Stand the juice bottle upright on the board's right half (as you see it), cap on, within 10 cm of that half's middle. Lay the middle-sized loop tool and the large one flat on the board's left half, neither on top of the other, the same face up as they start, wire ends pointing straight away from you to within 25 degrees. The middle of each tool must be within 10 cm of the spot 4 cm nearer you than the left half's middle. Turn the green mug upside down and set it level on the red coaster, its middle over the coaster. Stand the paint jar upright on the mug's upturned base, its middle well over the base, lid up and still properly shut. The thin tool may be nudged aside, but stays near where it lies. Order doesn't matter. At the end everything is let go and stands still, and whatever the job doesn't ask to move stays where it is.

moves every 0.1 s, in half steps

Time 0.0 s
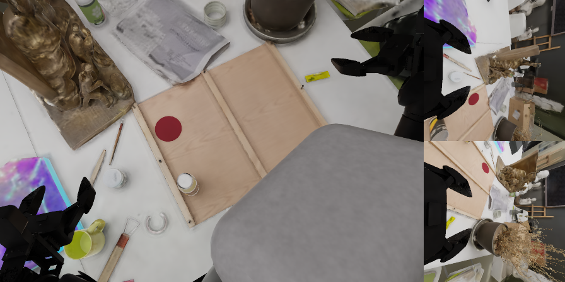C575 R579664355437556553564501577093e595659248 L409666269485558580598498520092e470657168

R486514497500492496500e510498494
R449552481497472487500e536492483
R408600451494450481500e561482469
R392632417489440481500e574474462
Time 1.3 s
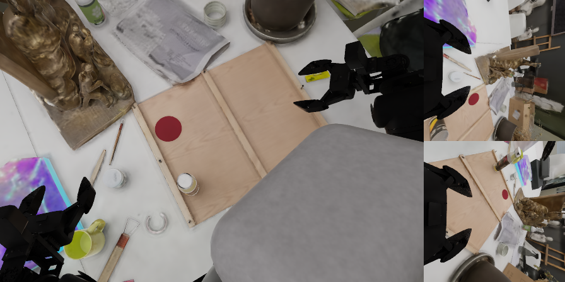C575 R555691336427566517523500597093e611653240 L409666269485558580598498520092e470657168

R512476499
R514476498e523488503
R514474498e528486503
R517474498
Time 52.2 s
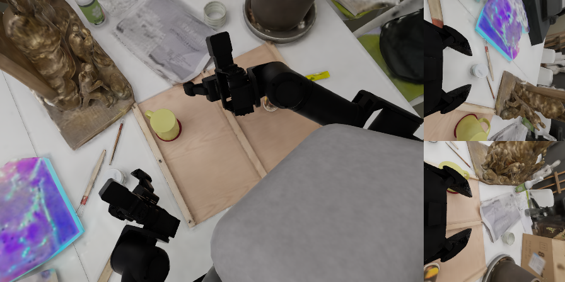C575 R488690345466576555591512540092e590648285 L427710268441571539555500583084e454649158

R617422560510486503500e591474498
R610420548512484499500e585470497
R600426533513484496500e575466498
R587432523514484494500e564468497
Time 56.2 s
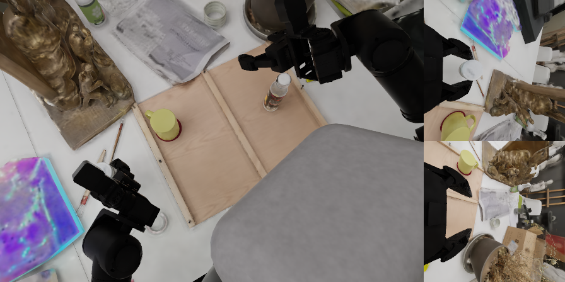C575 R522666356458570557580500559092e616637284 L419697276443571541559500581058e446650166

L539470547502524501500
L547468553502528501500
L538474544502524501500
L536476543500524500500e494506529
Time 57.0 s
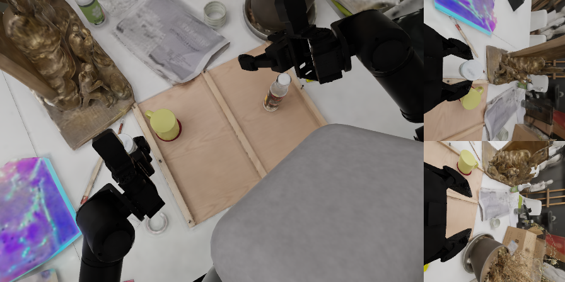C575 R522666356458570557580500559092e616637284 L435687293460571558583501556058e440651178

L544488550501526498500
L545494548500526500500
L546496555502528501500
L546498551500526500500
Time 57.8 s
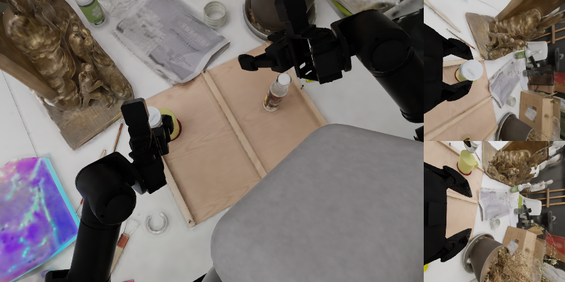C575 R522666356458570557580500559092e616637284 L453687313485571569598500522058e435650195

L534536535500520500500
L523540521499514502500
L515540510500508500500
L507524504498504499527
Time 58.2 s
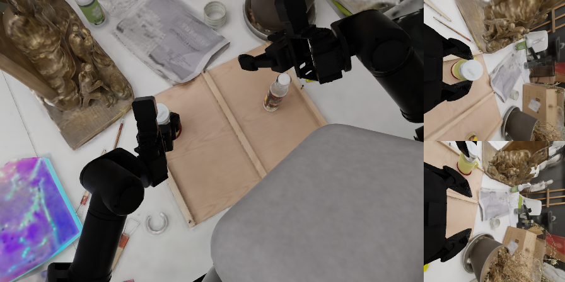C575 R522666356458570557580500559092e616637284 L458695318492570571599500511060e434649198

L503510499498500499527
L502502501500500500521
L502502501500500500508
hold
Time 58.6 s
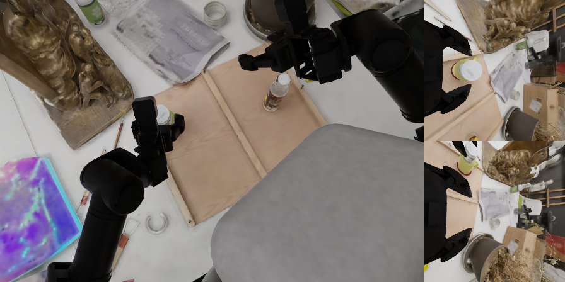C575 R522666356458570557580500559092e616637284 L458695318492571570599500511084e434649198

hold
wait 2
L502472488
L504440475
L499422475
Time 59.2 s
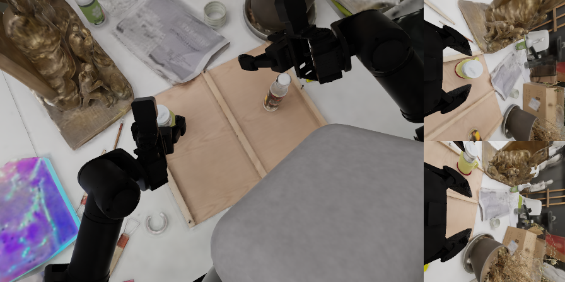C575 R522666356458570557580500559092e616637284 L459688315493571570599500511084e433649198

L498422474
L496454487
L494482499
L496498498
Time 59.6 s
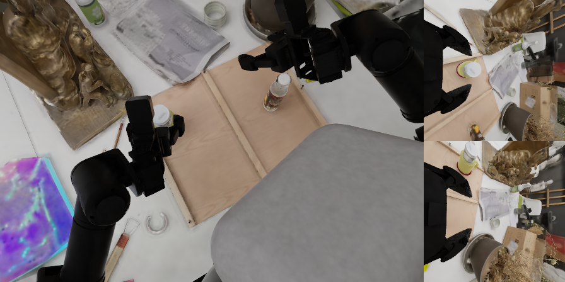C575 R522666356458570557580500559092e616637284 L459681312493571570599500511084e432648197

hold
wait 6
L496502498e499500497
L489510490498498499500e501500489
L480524478496496498500e501502476
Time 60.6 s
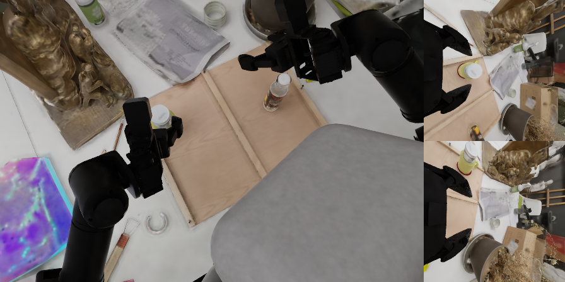C575 R522666356458570557580500559092e616637284 L458681311492571570599500512084e432648196

L471536465493494496500e501500462
L459544452490492497500e501498451
L450552440490490497500e502496440
L444560426488490498500e501492428
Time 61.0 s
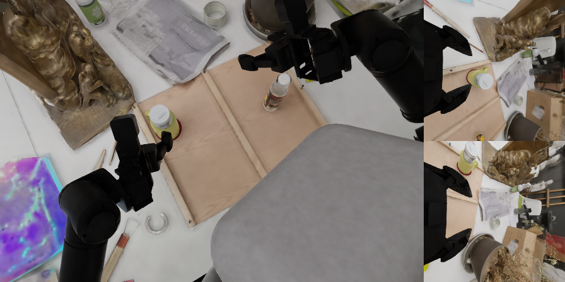C575 R522666356458570557580500559092e616637284 L449691300490576564598498518084e432647184

L438564412485490499500e499484423
L431564402484490501500e500478417
L429564389483492502500e500470412
L428560377482494504500e498460411
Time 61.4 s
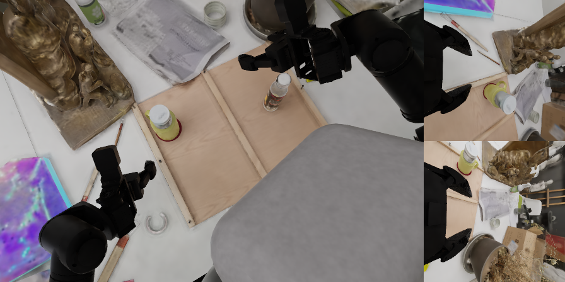C575 R522666356458570557580500559092e616637284 L435704279486583555597501523084e432642168

L426554369479494505500e496450412
L427546366478496507500e495442419
L430536365478500509500e492434424
L437526364478504509500e488426431
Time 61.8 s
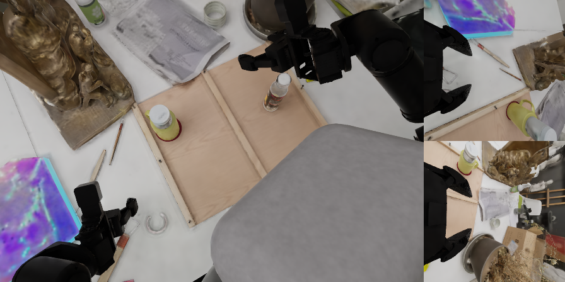C575 R522666356458570557580500559092e616637284 L423713256482588543597508524084e431632153

L441516370478508509500e486420441
L448506379477512506500e482418452
L456498389477516506500e480418465
L462494399477520506500e477418475
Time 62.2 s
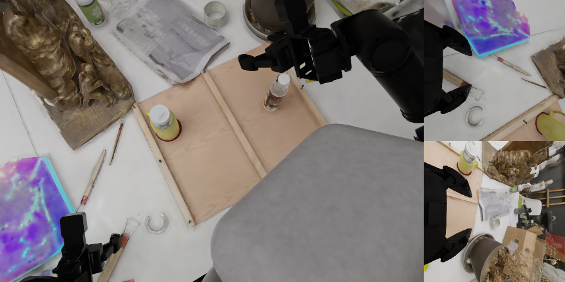C575 R522666356458570557580500559092e616637284 L411714229481594529598516511084e427614143

L473492412478522504500e475422487
L482490426479522502500e472426497
L491490439480524499500e471434508
L499490450481526497500e470440514
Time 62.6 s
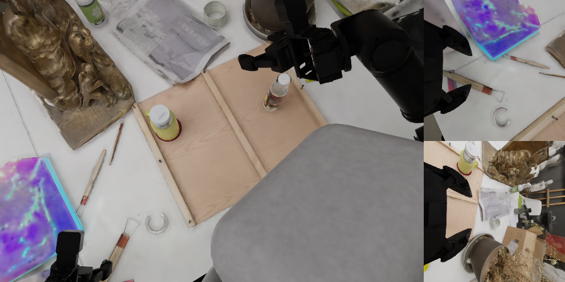C575 R522666356458570557580500559092e616637284 L409712214485597517598517492084e422599142

L508492459482526495500e472450519
L514494469483524494500e472458524
L520496474484524492500e473466527
L522498480486522493500e477474527
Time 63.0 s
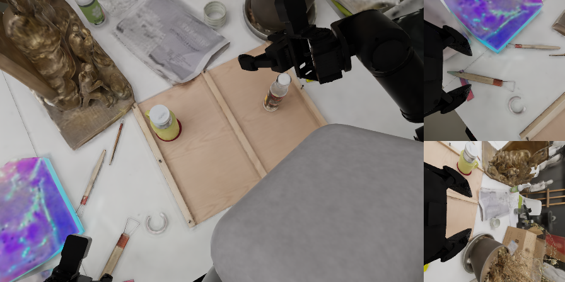C575 R522666356458570557580500559092e616637284 L412711208492599508596510474084e416591147

L525500482488520492500e481480524
L527502487490518493500e482484522
L526502489492514494500e485490521
L522502491493512492500e489494517
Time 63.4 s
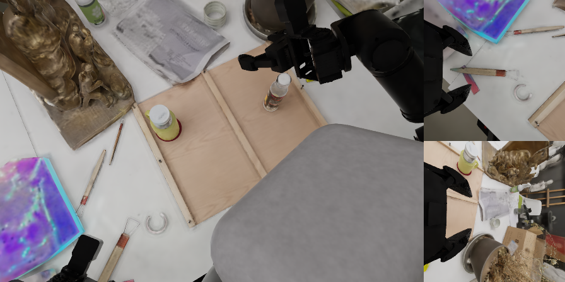C575 R522666356458570557580500559092e616637284 L417712205498600502592502462084e413588151

L514502494494508495500e492496512
L507502499e496498507
Le499498502
hold
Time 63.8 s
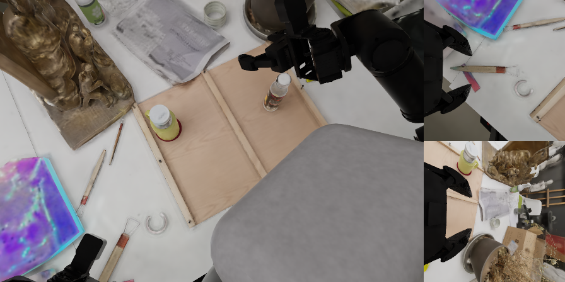C575 R522666356458570557580500559092e616637284 L419712205500600500592500460084e412588153

hold
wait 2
L495518504500502500464
L492536507500502500464
L493556501500500500471
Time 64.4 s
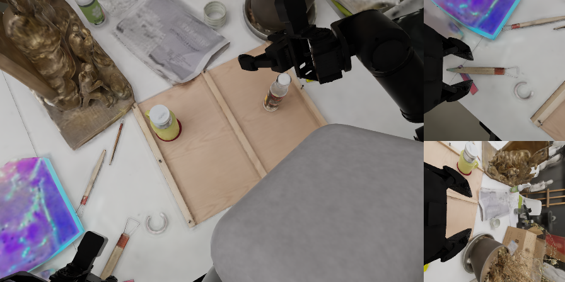C575 R522666356458570557580500559092e616637284 L418717207499600501591501459055e410590156

L498568495498500499488
L501568489
L503540490498500499460
L502512492498500499460
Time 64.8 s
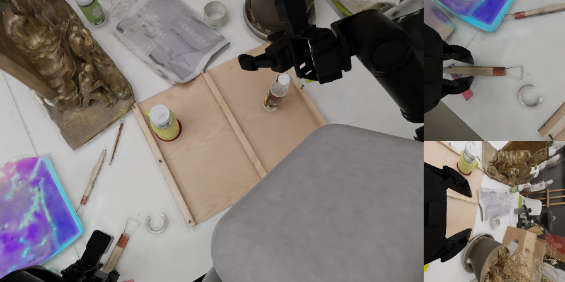C575 R522666356458570557580500559092e616637284 L418726207500600501591500459038e407593163

L500502496498500499462
L499502497500500500480
L499502497500500500481
L499500497500500500481
L499500497500500500481
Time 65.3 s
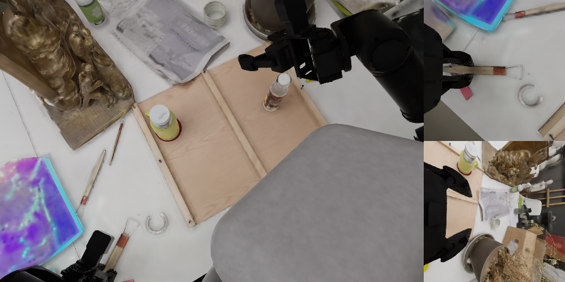C575 R522666356458570557580500559092e616637284 L418727206500600500591500459019e407593163

L499466497
L501430498
L499414511
L497412514
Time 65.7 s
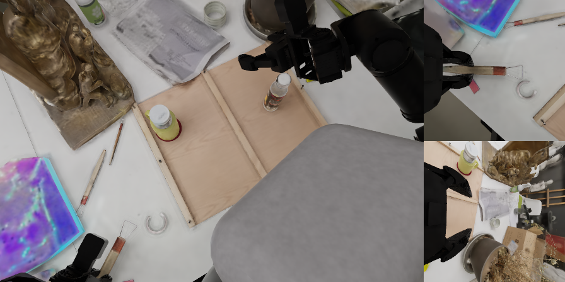C575 R522666356458570557580500559092e616637284 L418716204501600499591499459019e410589155

L496446512
L495482511
L498496504
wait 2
L516490522500496500490
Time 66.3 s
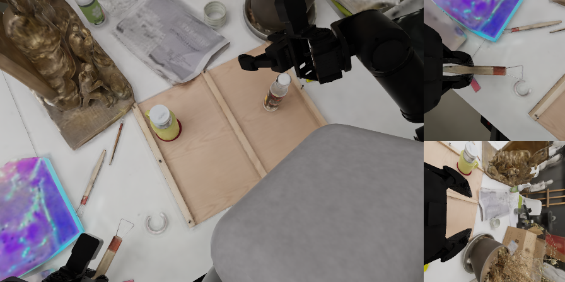C575 R522666356458570557580500559092e616637284 L418709206500600500591500459019e413587151

L534484540500490500490
L542480558502492501490
L542480558502492501490
L540480557502490501490
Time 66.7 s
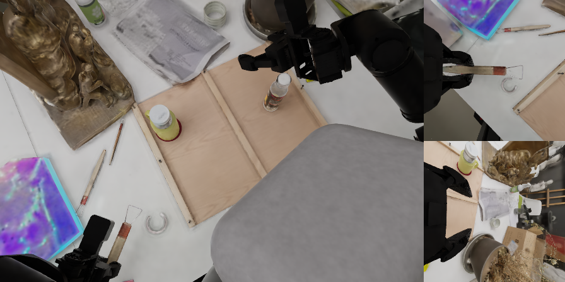C575 R522666356458570557580500559092e616637284 L428705215501600500595499468019e407591162

L540480554500490500490
L541482555500490500490
L540482557501490503490
L526486541501494503490
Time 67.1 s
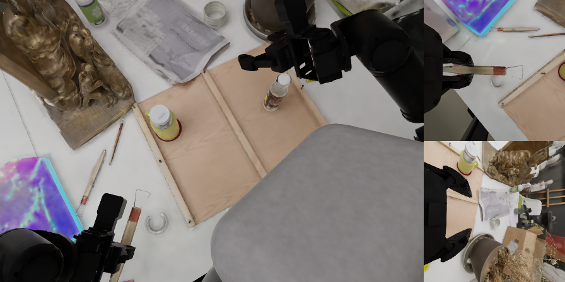C575 R522666356458570557580500559092e616637284 L436702224500600499597499475019e403592174

L528486541502494501490
L538482549502490501490
L543480556502490501490
L532486539500494500490
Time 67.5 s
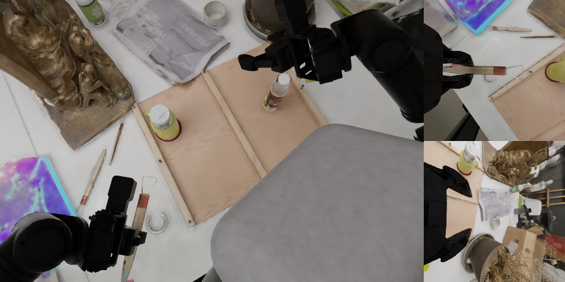C575 R522666356458570557580500559092e616637284 L444698233500600500598500482019e401593184

L531488541500494500490
L540486550500490500490
L546484555502490501490
L532488539502492501490
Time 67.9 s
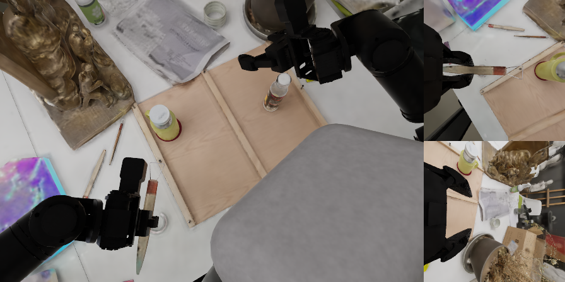C575 R522666356458570557580500559092e616637284 L452695243500600500599500490019e400594197

L532492539502492501490
L541492548500490500490
L549492552500490500490
L534494540502494501490
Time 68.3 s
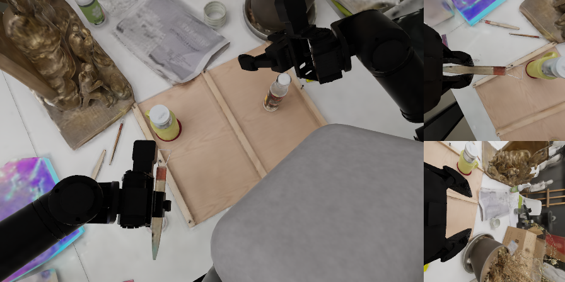C575 R522666356458570557580500559092e616637284 L460693252500600500600500497019e402595208

L534498538500494500490
L543500547500490500490
L550500555500490500490
L535500536500492500490
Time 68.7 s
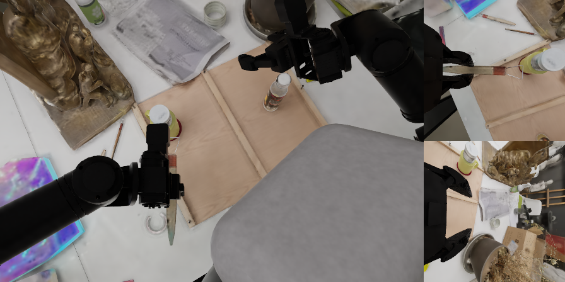C575 R522666356458570557580500559092e616637284 L469693261500600500600500504019e405597219

L534500538502492501490
L543500547500490500490
L550498555500490500490
L536500539500492500490
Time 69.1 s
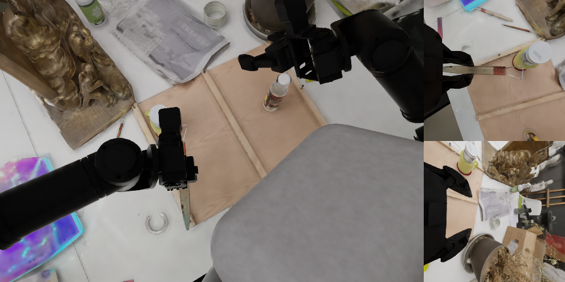C575 R522666356458570557580500559092e616637284 L477693270500600500599500512019e410599230

L537500537500492500490e528492550
L543500547500490500490e535492559
L548500556502490501490
L534500538500492500490
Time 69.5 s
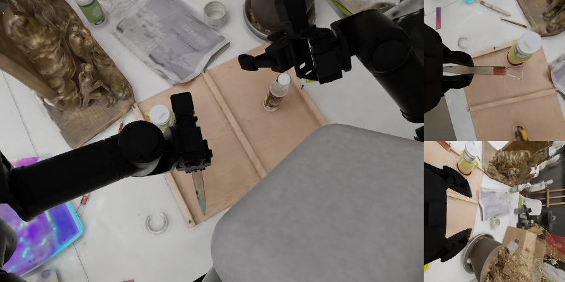C575 R522666356458570557580500559092e616637284 L484693279500600500598500519019e416599239

L535502536500492500490
L543506547499488502490
L551508553500488500490e552506552
L533504533500494500490e531498532
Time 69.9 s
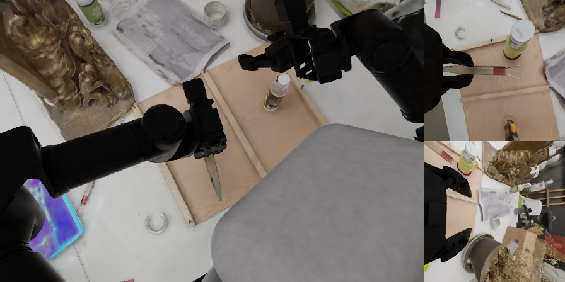C575 R522666356458570557580500559092e616637284 L494694288501600500596499526019e424601248

L523522525500492500490
L526544532499486502490
L527542525499488502490
L521550515500490500490
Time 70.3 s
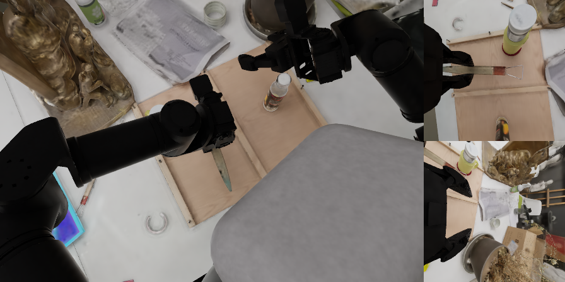C575 R522666356458570557580500559092e616637284 L499701294500600500594500534019e431605252

L514564512500490500490
L509574505497488501490
L505546503498492499490e516538495
L503538499500496500490e511536492
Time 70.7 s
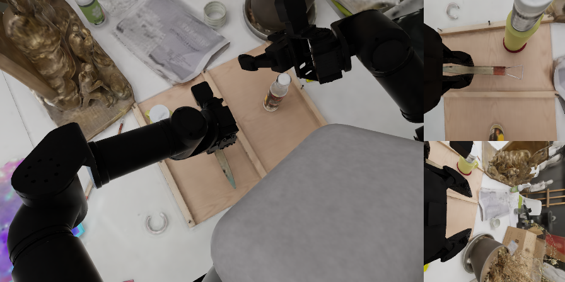C575 R522666356458570557580500559092e616637284 L500713296500600500592500540019e435612252

L505540503500494500490
L506542501
L504534502500496500490
L500528500
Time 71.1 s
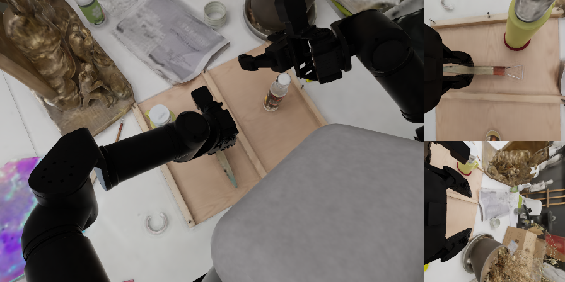C575 R522666356458570557580500559092e616637284 L501719297500600500590500543019e438616252

L501524498
L501518498e508524493
L503514499e507524490
L503512499
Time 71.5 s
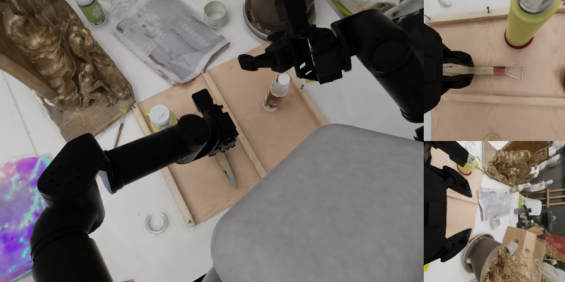C575 R522666356458570557580500559092e616637284 L501723296500600500590500543019e439620251

L500512500
L502512501500498500490
L503512499
L503508499
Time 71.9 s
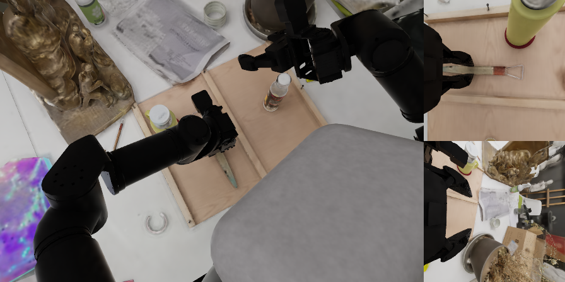C575 R522666356458570557580500559092e616637284 L501725297500600500590500545019e440621250

L501504498500500500529
L500502500500500500529e501510494
L500502500500500500525e501510494
L501500498500500500510
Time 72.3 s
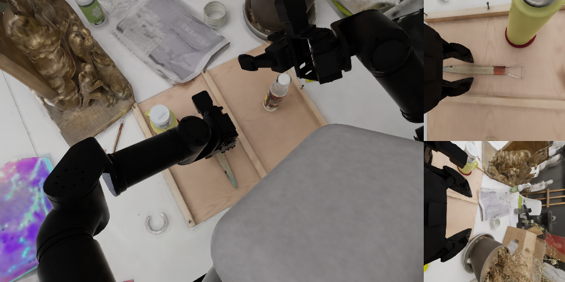C575 R522666356458570557580500559092e616637284 L501726296500600500590500544045e440623250

hold
hold
hold
hold
hold
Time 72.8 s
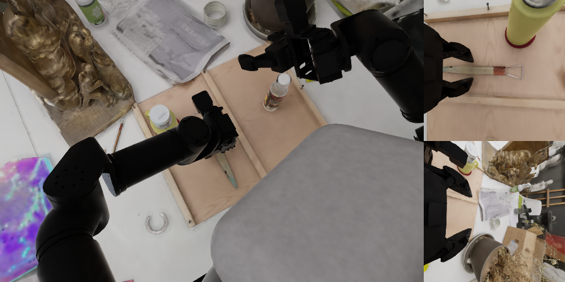C575 R522666356458570557580500559092e616637284 L501726296500600500590500544047e440622250

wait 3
L500484500
L500468500
L500448504
L498438504
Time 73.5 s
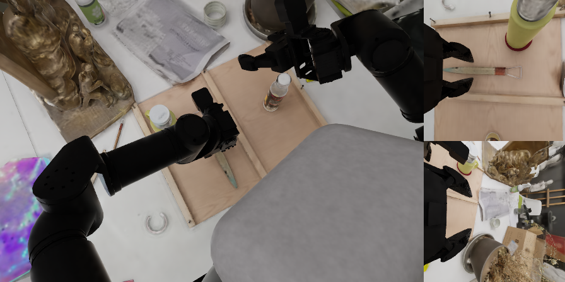C575 R522666356458570557580500559092e616637284 L501718296500600500590500544047e437620249

L479444501503504499493
L460456495504508500493
L438476489506510501494
L430490487506514501500
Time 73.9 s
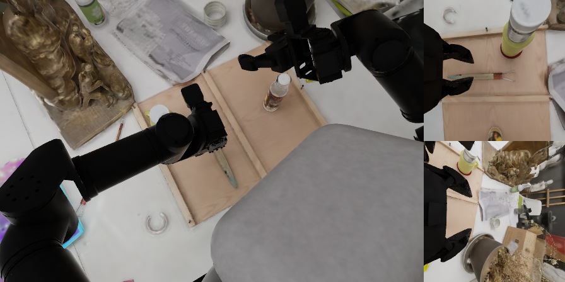C575 R522666356458570557580500559092e616637284 L494711295500600503592499539041e429615246

L430500484506514501500
L429500486506512501500
L429500481506512501500
L428500483506514501500
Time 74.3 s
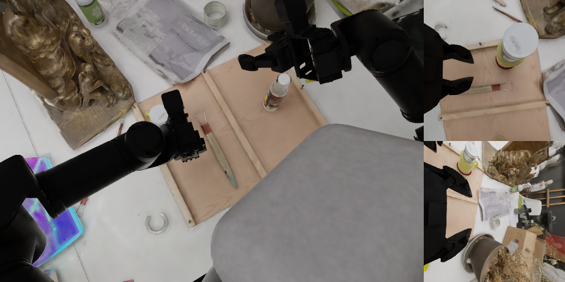C575 R522666356458570557580500559092e616637284 L478711291500600509596497528040e419610238

L455502488504508502500
L451502490504508502500
L443500484505514498500
L423500483506512501500
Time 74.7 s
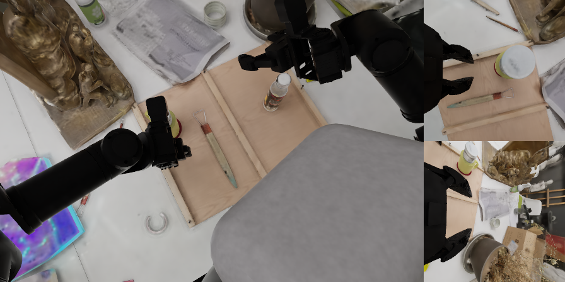C575 R522666356458570557580500559092e616637284 L468711289501599512598496520040e413607232

L452500489504506502500
L453502487504508502500
L443502484507514499500
L424502481506512501500
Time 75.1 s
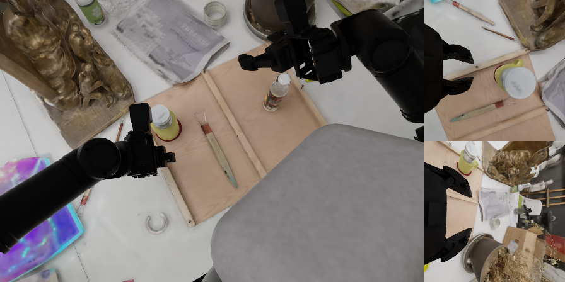C575 R522666356458570557580500559092e616637284 L457711287502599516599496512040e408603224

L453500487502506501500
L455500488504508502500
L441500488506512501500
L426500482504512500500
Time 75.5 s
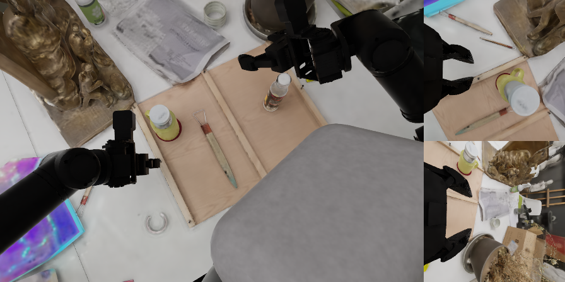C575 R522666356458570557580500559092e616637284 L446711284502598520600497504040e405600217

L452500489503508499500
L450500488504506502500
L440502485506512501500
L429502481506512501500
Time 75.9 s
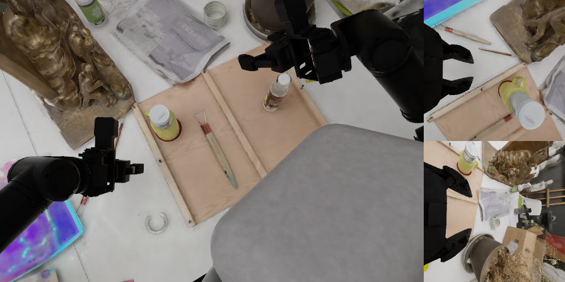C575 R522666356458570557580500559092e616637284 L434711282504597523600497495040e402597210

L454500485503506499500
L453500487504506500500
L439500487506512501500
L428502479504512500500
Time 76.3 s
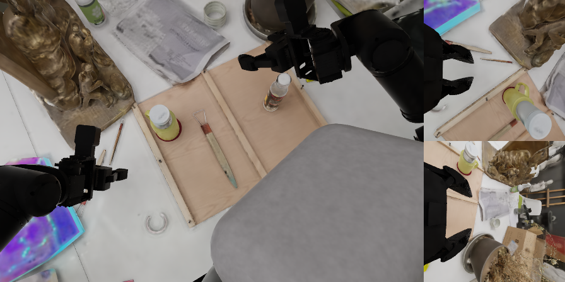C575 R522666356458570557580500559092e616637284 L421711279506596527599498485040e401595202

L453502487502508501500
L453502487504506502500
L452500489505510498500
L446502483504508500500
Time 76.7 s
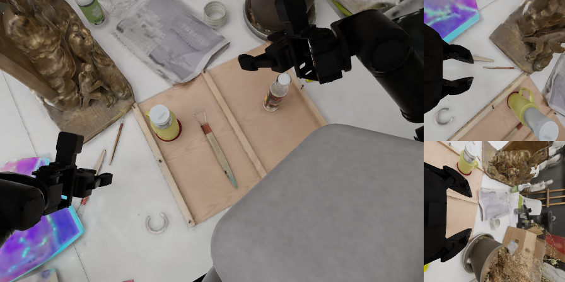C575 R522666356458570557580500559092e616637284 L411711276508595530598499478040e400594197

L456502489504506502500
L473502491
L479500493503504499500
L478500495
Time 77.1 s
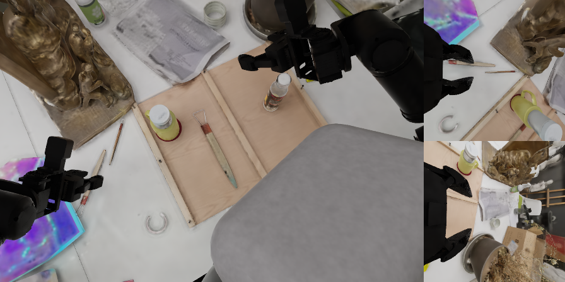C575 R522666356458570557580500559092e616637284 L405711275509594532597499474040e400594193

L477502493500502500500
L484500496502504501500
L486500497
L489502495
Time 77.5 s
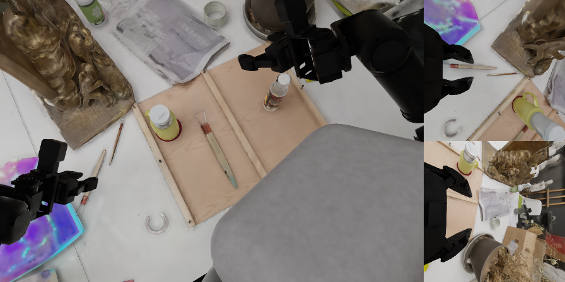C575 R522666356458570557580500559092e616637284 L402712274509594532596500473040e400594192

L488500496500502500500
L488500496
L488500496
L495502497
